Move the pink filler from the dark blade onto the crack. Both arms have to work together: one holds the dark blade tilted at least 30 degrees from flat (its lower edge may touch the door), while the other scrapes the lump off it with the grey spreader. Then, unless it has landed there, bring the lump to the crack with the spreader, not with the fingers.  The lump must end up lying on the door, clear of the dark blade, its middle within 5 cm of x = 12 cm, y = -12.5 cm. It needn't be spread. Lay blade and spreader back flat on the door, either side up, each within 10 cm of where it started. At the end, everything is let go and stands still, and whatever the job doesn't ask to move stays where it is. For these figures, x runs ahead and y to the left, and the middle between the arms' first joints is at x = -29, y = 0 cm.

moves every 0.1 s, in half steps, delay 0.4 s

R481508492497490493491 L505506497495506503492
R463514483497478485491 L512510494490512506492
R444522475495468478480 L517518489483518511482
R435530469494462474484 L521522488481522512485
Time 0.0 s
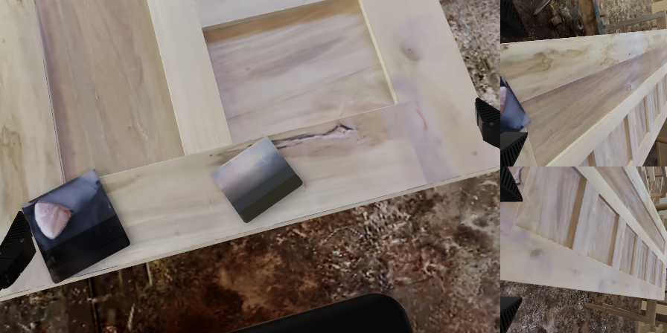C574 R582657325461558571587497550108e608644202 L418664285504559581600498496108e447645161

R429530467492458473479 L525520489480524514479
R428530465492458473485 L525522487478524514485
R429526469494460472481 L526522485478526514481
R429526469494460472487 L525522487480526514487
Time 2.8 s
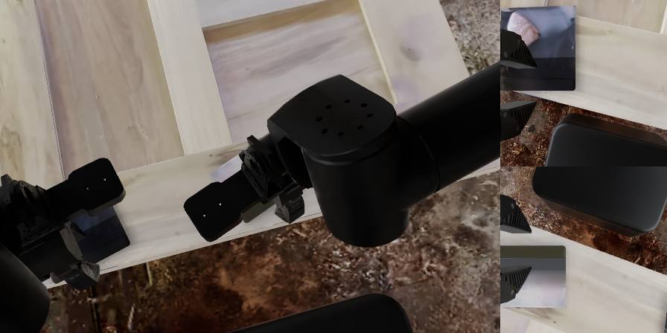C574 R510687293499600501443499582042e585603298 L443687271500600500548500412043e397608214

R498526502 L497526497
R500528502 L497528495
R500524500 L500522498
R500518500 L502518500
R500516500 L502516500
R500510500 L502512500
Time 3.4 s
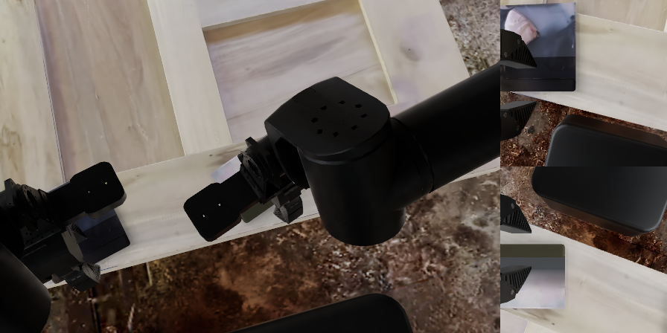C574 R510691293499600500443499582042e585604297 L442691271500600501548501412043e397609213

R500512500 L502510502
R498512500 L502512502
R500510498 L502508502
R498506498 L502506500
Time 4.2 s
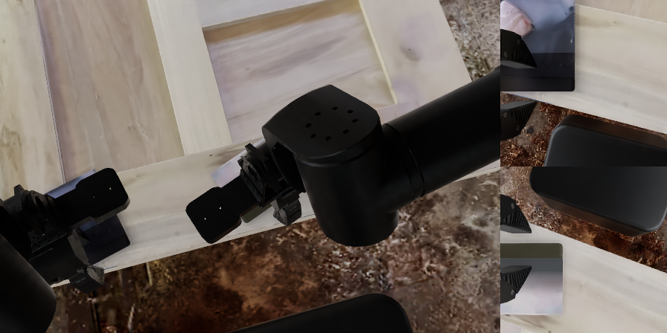C574 R510695293499600500443499582042e584606296 L442696271500600500548500412043e398611212

R503504497498500498481 L502502498498500500481
R503504497498500498481 L502502498498500500480
R502504498500500500481 L502502498500500500480
R502504498
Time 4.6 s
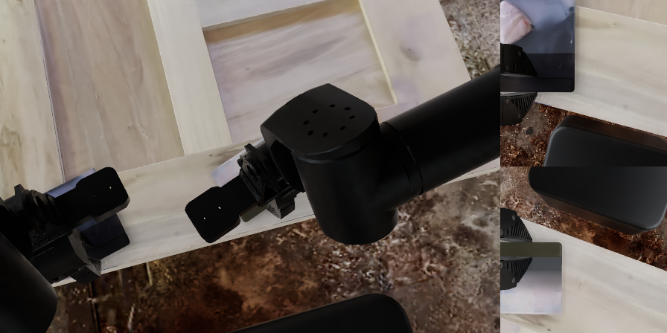C574 R509695294499600501443499582020e584606297 L442696271500600501548501412020e398612212

R503502497
R503502497
R502502498
R502502498
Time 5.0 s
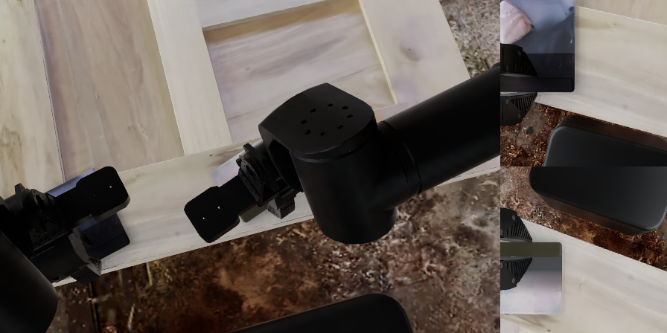C574 R509695294499600501443499582020e584606297 L442696271500600501549501413020e398612212

R503502497
R502502498
hold
R502502498
R502478498498504500490 L504476499
R502452498496510501490 L506450499500502498490
R496430507495524511490 L543446516505506487490
R496422516494534517490 L578458526509508479490
R508416520489540520490 L604472530512510476490
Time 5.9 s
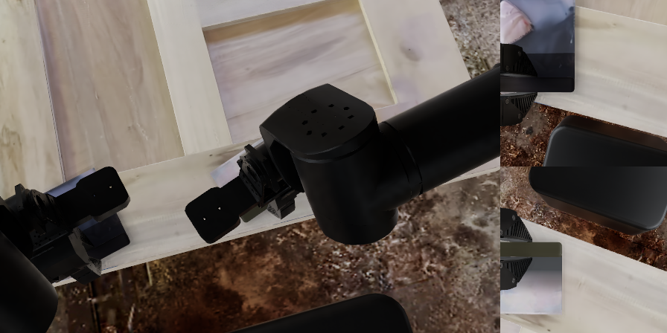C574 R510695293499600500443500582020e585606297 L442696271500600500549500413020e398612213

R515410526486542524490 L608480529512512476490
R521406544488544524490 L611486527509510478490
R529402554486546526490e583464488 L610490529509508478490
R532412565484546525490 L608494529507508479490
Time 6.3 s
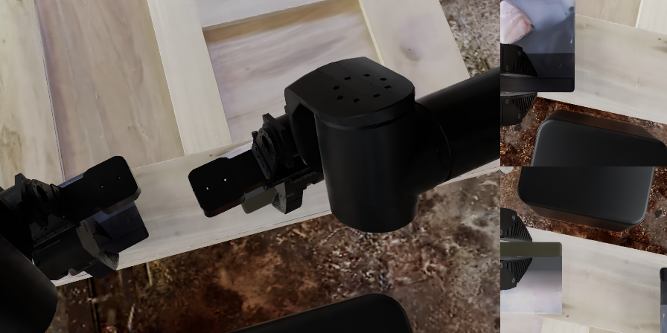C574 R512681293491599493462503593020e592605296 L456687275512599504544499410020e400614215

R536432559480544524490 L606498528506508483490
R535452551476540523490 L608498529507506485490
R537462554477540521490e573476468 L606498528505506487490
R536470549475538519490e562470471 L604498528505506489490
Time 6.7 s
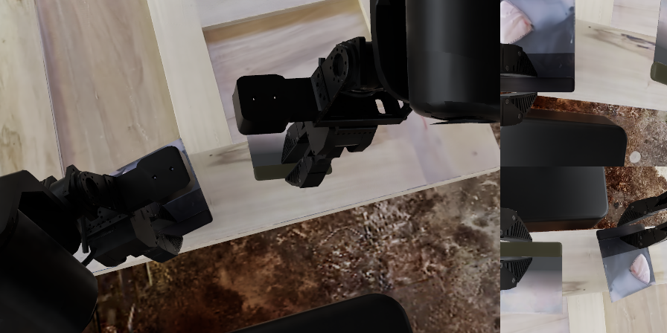C574 R517667299475596488487509599020e604600294 L476685279526596508538498408020e406622220

R538472556474538517490 L604498530504504491490
R534476549471536518490 L606500528505504489490
R531480544469536518490 L606500530505504489490
R528486539468536515490 L604502528505504489490
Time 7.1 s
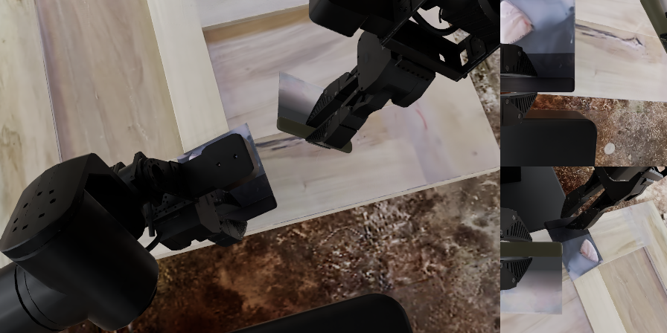C574 R524658307456587480511528595020e618599288 L499685285537592511533498406020e418631229

R524486536468534513490e517488489 L606500528505506489490
R521492532466534513490e514488493 L599502527505506489490
R524496530467534511490 L591502525505504489490
R521506525465532508490 L571502520502502492490
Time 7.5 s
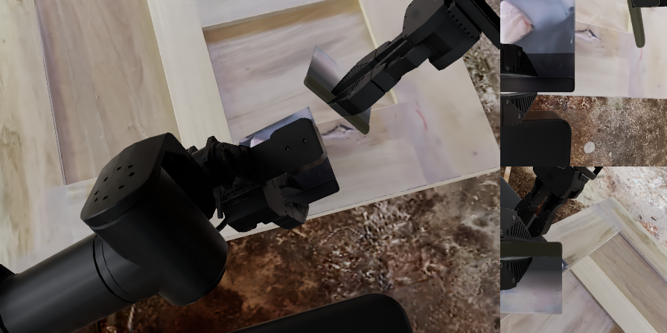C574 R530654315440576474529550581020e626597283 L521685291544589513530499405020e432638236

R518514519465532508490 L560502516501504494490
R514524511465532508490 L545500517503502495490
R516530510466532506490 L538500515
R517530508470528503490 L528502511503500497490
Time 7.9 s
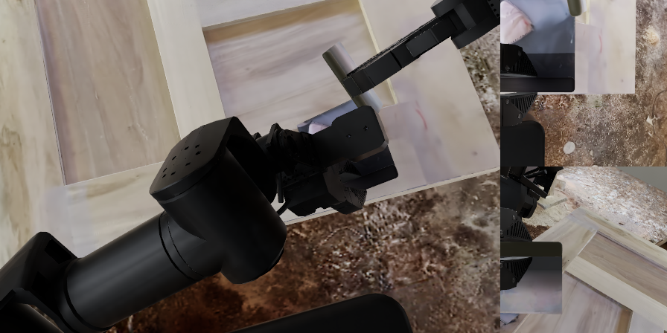C574 R535653321426561473541574553020e628597281 L543685296553584513526499404020e446641241

R515526506477522503490 L525502508e510494510
R509520504483516502490 L513508505e504492511
R507516504485512501490 L508506508
R503506505493506503490 L503504505
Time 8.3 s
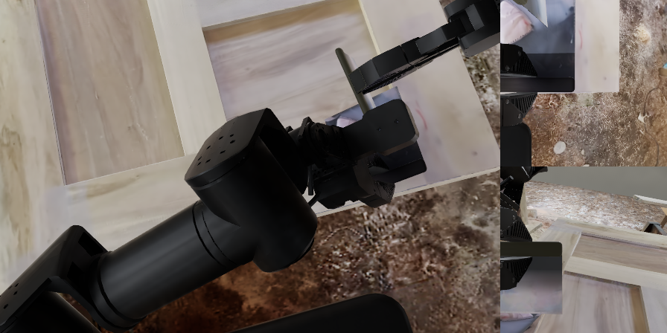C574 R536657322418552475545585527020e629600280 L550686298555582514525499403020e452642242

Re502490500
R498496502e503490503 L502496502
R502494502 L502496502
R499492504 L502496502
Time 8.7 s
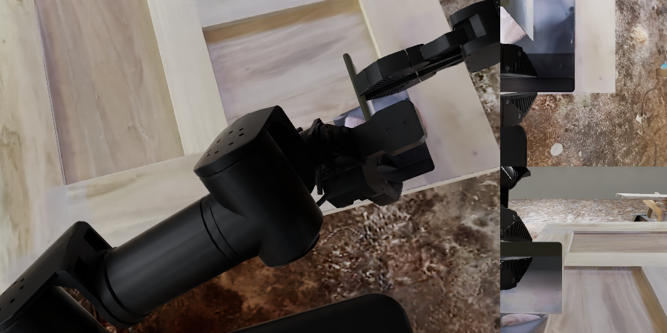C574 R539662323415548478546588511020e629601278 L553688299555582514525500403020e453641243

R499492504 L502496502
R500494502
R500496502
hold
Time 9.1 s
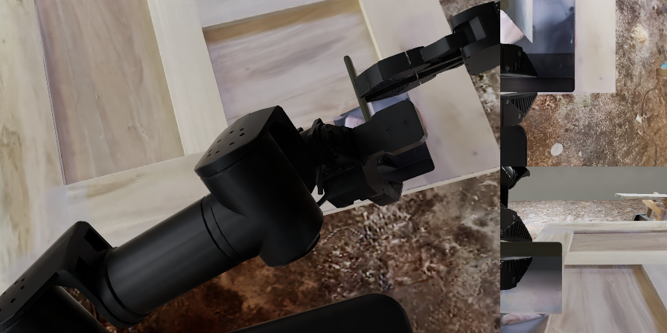C574 R539662323415547478546588511020e630601278 L553688299555582514525500403020e453641243

hold
hold
R512510503
R523522505
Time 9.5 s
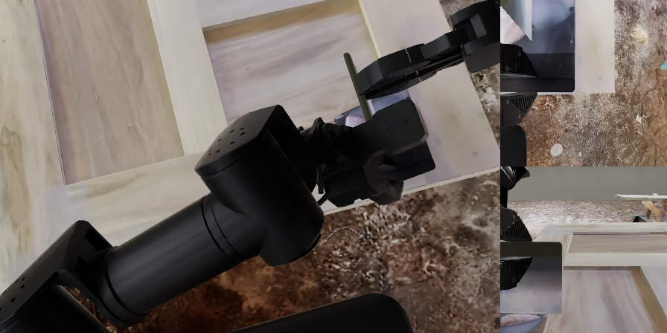C574 R538662323414547479546588512020e630601278 L553687299555582515525500403020e453641244

R519526504
R506522501
R488520497
R477522495
R469528491
R464532488
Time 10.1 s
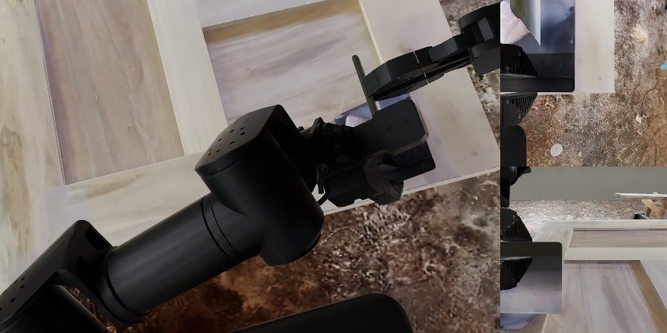C574 R542665324414547479546588512020e629601278 L553687299556582515525500403020e453641244

R462534485
R462532485
R462532485
R462532485
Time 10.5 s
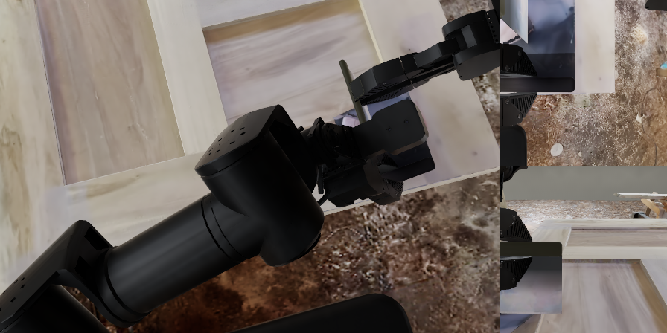C574 R537669323414547479545588512020e628603279 L553687299555582514525500403020e453641244

R466526486
R470520487
R478508491
R483498492
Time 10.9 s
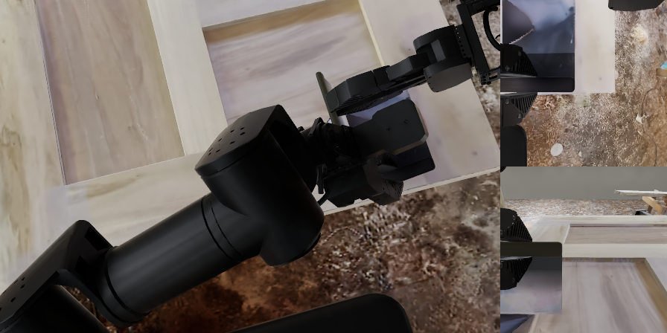C574 R529675321414547479546588512019e625607279 L553687299555582514525500403020e453641244

R495476497
R504454499
R515448506
R519454508
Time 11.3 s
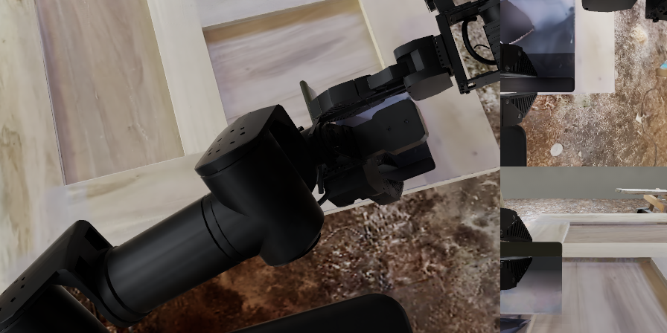C574 R525677320414547479546588512020e624609280 L553687299556582514525500403020e453641244

R513476507
R505492505
hold
hold
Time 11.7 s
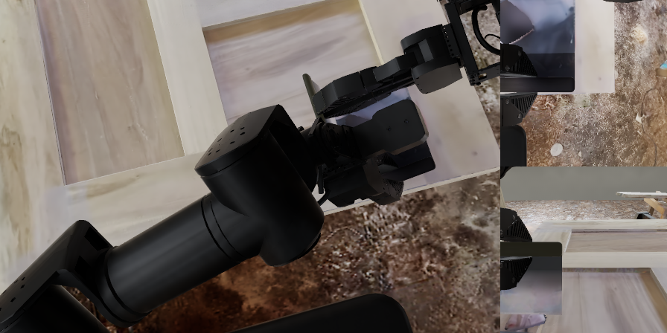C574 R526669319414547478546588511020e626606279 L553687299556582514525500403020e453641244

R500476500502500490490 L498490500498502510490
R500450500504500482490 L496480499494502517490
R497448503506500481490 L471484493496500516490
R502470502507500479490 L438498486497500514490
R497484497507500477490 L407504477498500510490
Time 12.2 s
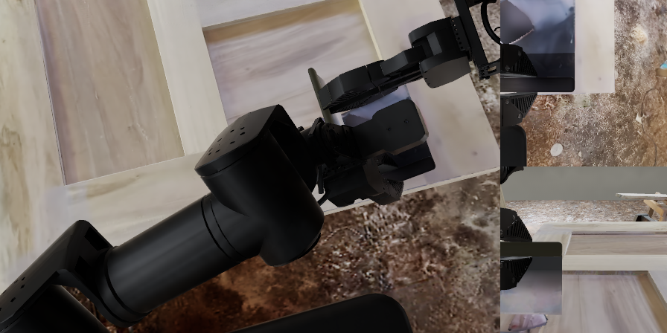C574 R527666320415549479547587511020e627604279 L553687299554583514525500403020e453640244

R494488499508500475490 L393500475498500508490
R489494495505498477490 L385502472496500507490
R482502496505498477490 L387500472499500506490
R475510492508498475490 L385502472498500508490
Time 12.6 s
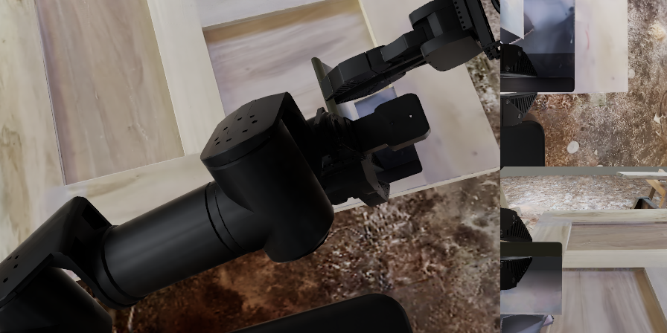C574 R528658320425564482562577515020e628599280 L542684297546588512524500403020e448636248

R471512491507498477490 L386504470498500508490
R468516487505498477490 L387502472498500510490
R465520484505498477490 L385504472497498514490e418448463
R458526476505498477490 L385504472496500516490e426442467
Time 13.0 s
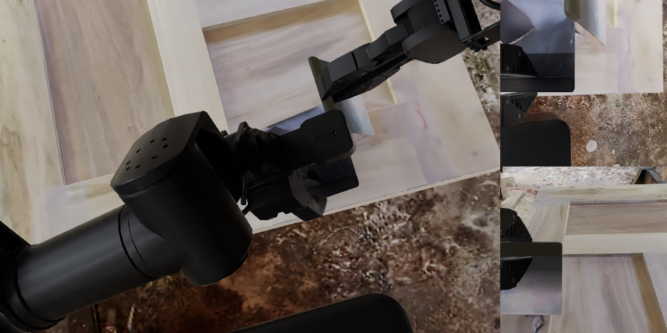C574 R526659320437576485574565518020e627597282 L521684292542590510525500403020e432633242

R459534472505498477490 L383504475496500518490
R455540465505498477490e448534519 L383506471496500519490
R453542463505498477490e441538517 L385506472496500519490
R445542455505498479490 L383508471495500521490
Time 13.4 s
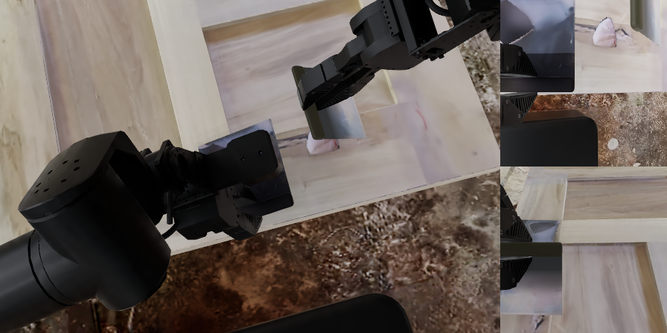C574 R520663318452587488585549520020e620598287 L498685286535593509525500403020e415625234

R444544456505498479490 L383508471495498523490
R445546453503498478490 L390510471493498521490
R451546456505498477490 L394512472494500519490
R456548461505498477490 L407516475494500517490
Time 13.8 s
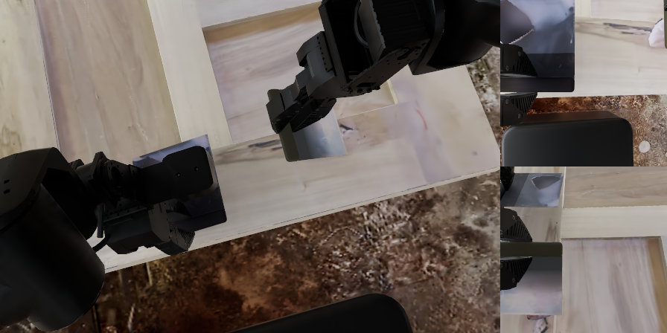C574 R512671313468595493592532522020e609603291 L475686280522597506524500403020e403613225

R459548462503498478490 L422520480494498515490
R468546468504500482490e430494511 L440522482495498511490
R471542473504500484490e438486510 L450522484496498507490
R485534486503498486490 L462520487
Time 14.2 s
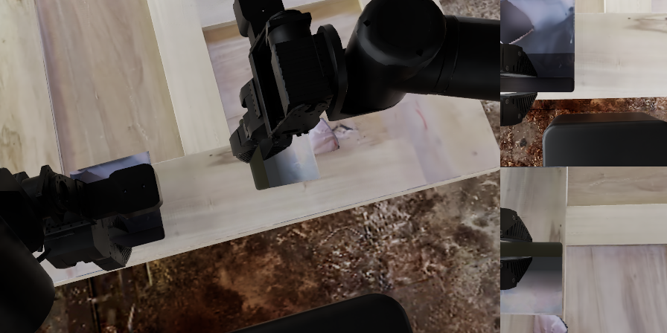C574 R501680304487599497596514524020e592609294 L451688275506600502524501403020e396604217

R486530489502498490490 L467520490
R493528494501500494490 L477522495
R493524494e480484506 L483522494
R496520499e486478509 L491518496
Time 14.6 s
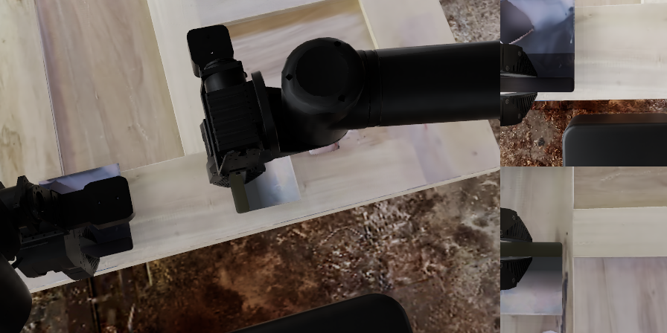C574 R495689299498600499597502524020e580609295 L442691272501600501524500403020e394601213

R501514504 L493516496
R502512502 L495512497
R500512500 L497506495
R500508500e493490505 L497504495
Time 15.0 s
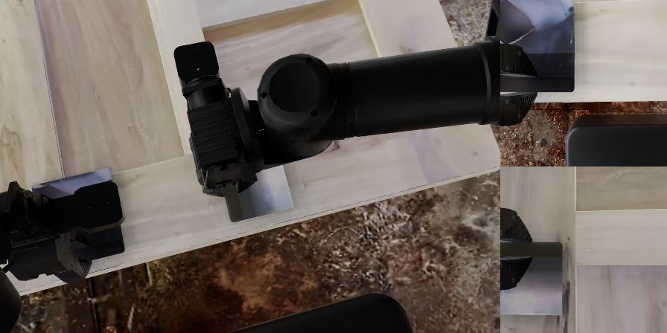C574 R494693298500600499597501524020e576609295 L440694272501600501524500403020e394601211

R500504498e495488505 L497504495
L497504495
R501502496 L497504495
R501502496 L497504497
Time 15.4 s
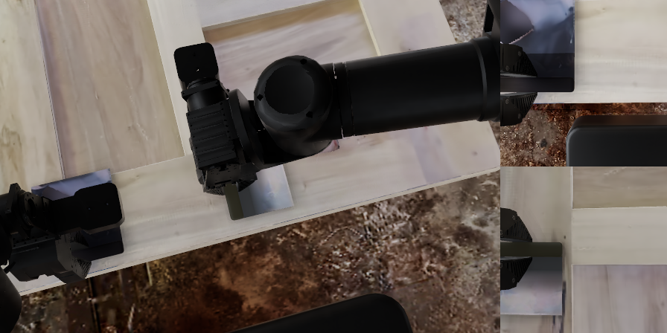C574 R494695299500600500597500524020e575607296 L439696272501600501524501403020e394601211

R501502496 L497502497
L498502498
hold
hold
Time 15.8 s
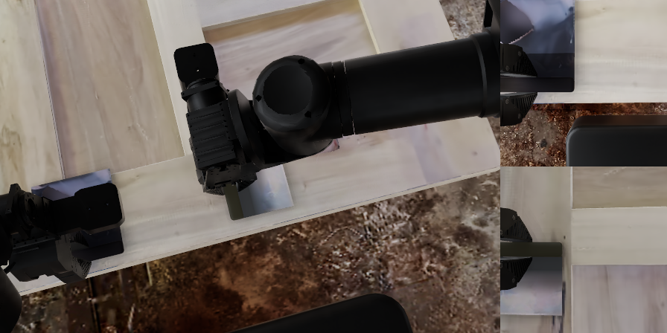C574 R494695299500600500597500524020e574606297 L439696272501600501524501403020e394602211

R500500498500500500517 L498500498500500502516
R500500498500500500517 L500498498500500502516
R500496500500500500531 L502494500500500500531
R500492502500500500523 L501492504502500500523
R497464503500500500533e502470511 L501462504502500500534
